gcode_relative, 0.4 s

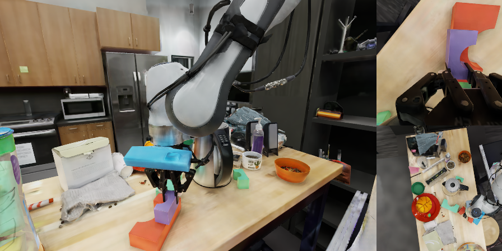R 394 254 67, 1 0 -100, 81 59 0, 30. Camera 58 457 370, 76 -61 -25, -63 -78 -2

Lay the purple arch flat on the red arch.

G91 G1 X0.0 Y0.8 Z-0.1 A0.0 B0.0 C0.0 S0.0
